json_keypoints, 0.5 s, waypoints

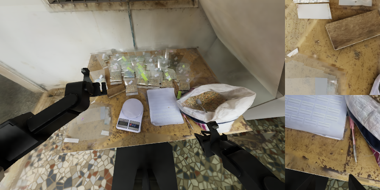R 277 -257 165, 59 13 -80, 31 -95 8, 34. L 500 290 204, 51 11 -86, 20 -98 -1, 99. Base. Camera 216 22 642, 51 0 -86, 1 -100 0
{"right": {"points": [207.2, -272.5, 260.7, 269.0, -231.4, 162.6, 285.9, -282.6, 166.7]}, "left": {"points": [439.4, 276.8, 306.2, 511.8, 231.4, 203.0, 488.4, 348.3, 204.0]}, "base": [0.0, 0.0, 0.000]}

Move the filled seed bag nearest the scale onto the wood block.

{"right": {"points": [183.1, -330.0, 184.8, 260.1, -276.4, 106.7, 276.3, -318.3, 106.8]}, "left": {"points": [539.7, 189.7, 268.9, 590.0, 135.7, 157.1, 573.7, 253.7, 156.2]}, "base": [-0.2, -0.1, 0.000]}
